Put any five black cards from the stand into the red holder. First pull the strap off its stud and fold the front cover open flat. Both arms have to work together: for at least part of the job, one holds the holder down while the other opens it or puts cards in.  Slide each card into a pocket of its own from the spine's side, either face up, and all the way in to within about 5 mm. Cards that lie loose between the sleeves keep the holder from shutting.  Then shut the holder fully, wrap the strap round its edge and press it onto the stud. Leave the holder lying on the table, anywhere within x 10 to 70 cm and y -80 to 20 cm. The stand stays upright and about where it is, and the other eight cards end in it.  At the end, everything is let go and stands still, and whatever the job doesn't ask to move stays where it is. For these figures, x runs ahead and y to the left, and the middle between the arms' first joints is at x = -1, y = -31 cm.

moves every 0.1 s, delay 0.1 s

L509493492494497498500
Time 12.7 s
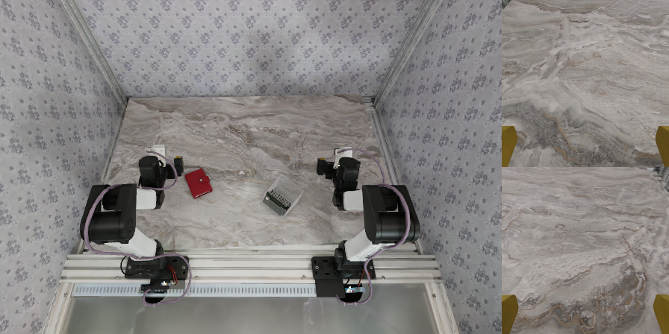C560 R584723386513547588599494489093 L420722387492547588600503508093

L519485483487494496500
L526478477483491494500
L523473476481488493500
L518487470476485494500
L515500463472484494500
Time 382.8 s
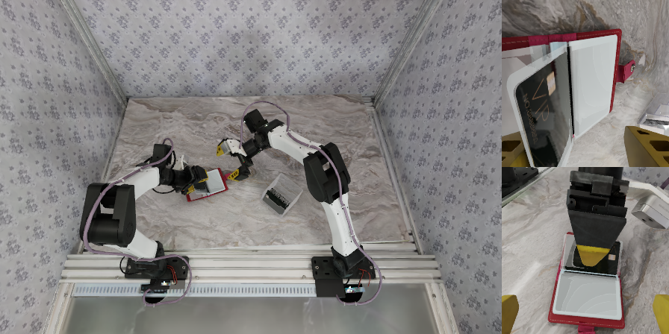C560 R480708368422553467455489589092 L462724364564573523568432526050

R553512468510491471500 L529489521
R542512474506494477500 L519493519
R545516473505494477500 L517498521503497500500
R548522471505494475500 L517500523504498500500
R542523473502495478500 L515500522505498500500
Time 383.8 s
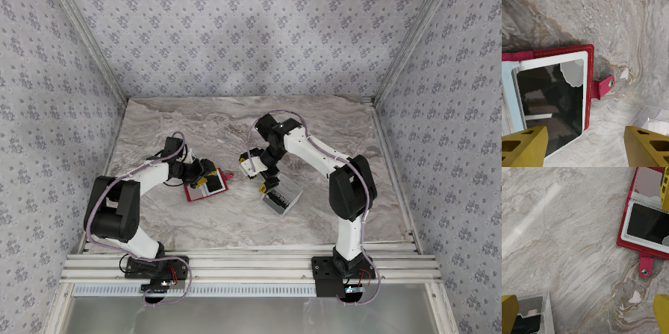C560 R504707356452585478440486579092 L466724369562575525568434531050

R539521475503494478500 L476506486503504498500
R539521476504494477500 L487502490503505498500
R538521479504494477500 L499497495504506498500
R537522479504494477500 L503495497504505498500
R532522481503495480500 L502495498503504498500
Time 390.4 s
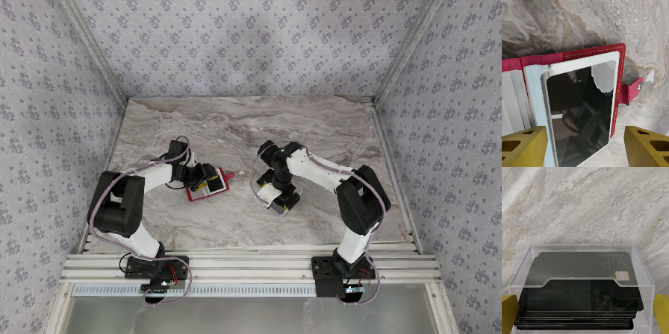C560 R525723346491599490428500569092 L466730368557579522573439529050

R501502499 L501499502
L501499501
hold
hold
hold
hold
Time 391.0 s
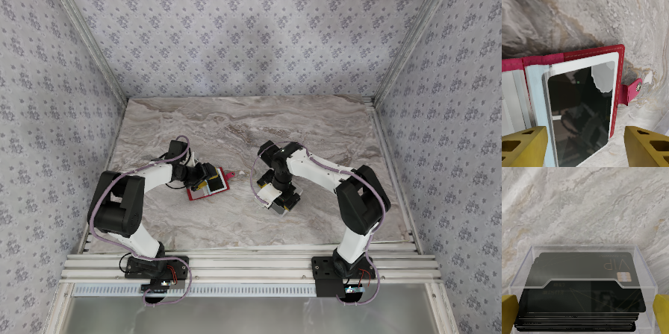C560 R525724346491599490428500569092 L466730368557579523573438529050

hold
L500499499
L500498499
L500497499500501499500
L499497499500502498500
L499497499
L500497498
L500497498
L500498498
L499498498
L499499498
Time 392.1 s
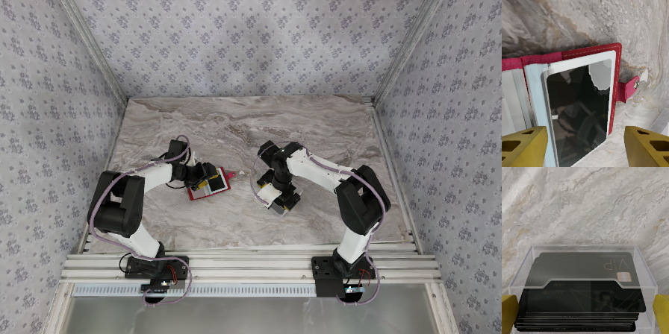C560 R525724346491599490428500569092 L467729368559578523573437527050

L498501497
L498502497
L498502497
L499502497
L499501498
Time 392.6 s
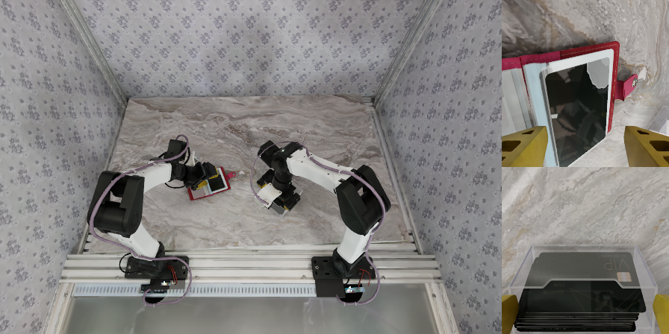C560 R525724346491599490428500569092 L466729368560577522572437527050

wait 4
L501500501
L502500502500499500500
L503500502
L504500503
L504500503
L504500504
L503500504
L503500504
L503500504
L503500504
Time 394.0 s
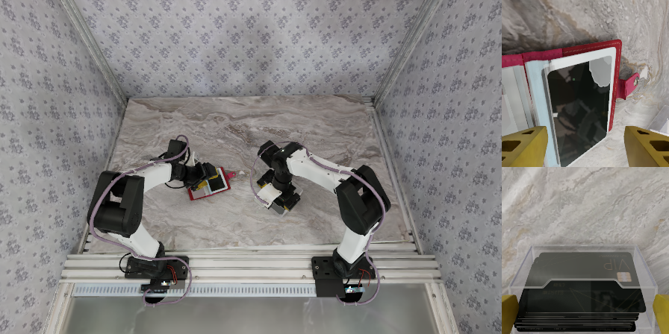C560 R525724346491599490428500569092 L466729368560577521572437527050

L503500504
L502501504
L500501504
L500501503
L500501503
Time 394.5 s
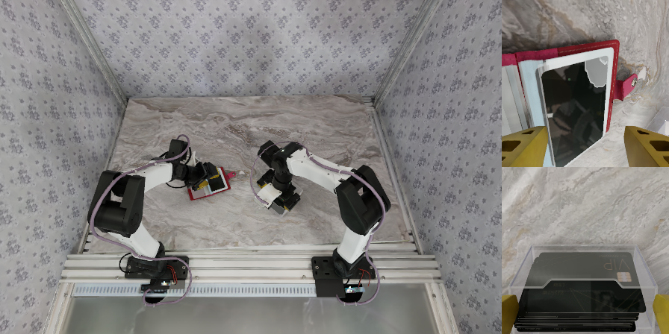C560 R525724346491599490428500569092 L467729368559577522572437529050

L500500502
hold
hold
hold
hold
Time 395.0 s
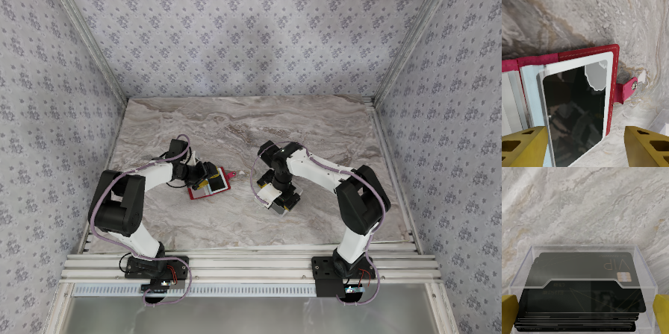C560 R525724346491599490428500569092 L467729369559577523572437528050

hold
L500500499
L501501500
hold
L502501500
L503501501
L503501501
L502500500
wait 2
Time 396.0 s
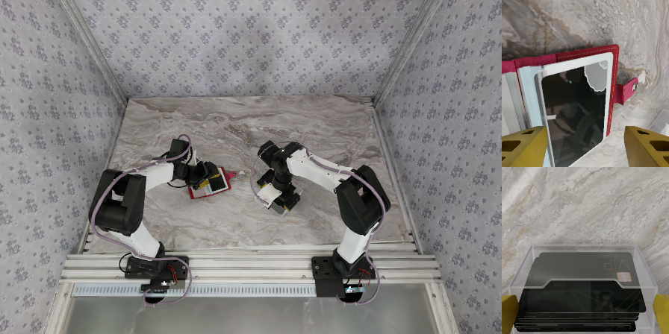C560 R525724346491599490428500569092 L468730369559578522572437528050

hold
R500500500499500501495 L498497499
R500500500499500501495 L495495497
R500500500499500501495 L494491497498500504500
R501499499499500500495 L493487496497500507500
R501499499499500499495 L496489496495500513520
R501499499499500499495 L498494494493500518520
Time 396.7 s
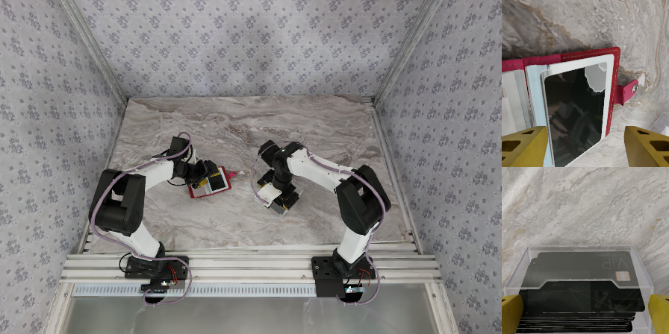C560 R524724346490599490428499569085 L467728370556580522574440529055

L499500491490500522511
L495507489487498524500
L490515487485496526500
L488517485484496527500
L487515485484496527500
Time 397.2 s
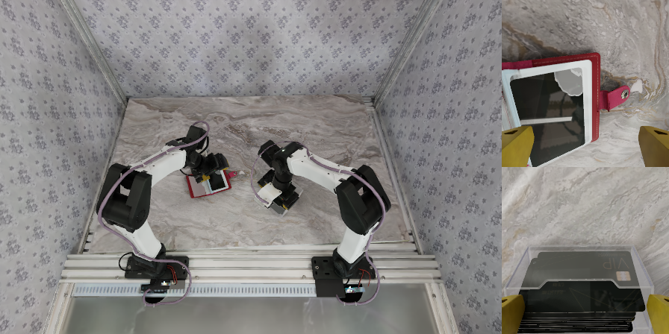C560 R524724346490599490428499569084 L472726373535592516587462530070

L487512486485496527500
L486511486485496528500
L485511484485496528500
L483512483487496522500
L480513482489496516500
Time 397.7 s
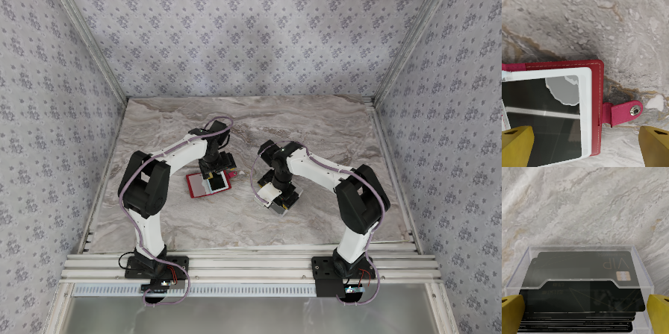C560 R524724346490599490428500569084 L476728374513599509593485532070

L478512482491497512500
L482508485493497509500
L484507486494498507500
L484506486494498507500
L484506486493498507500
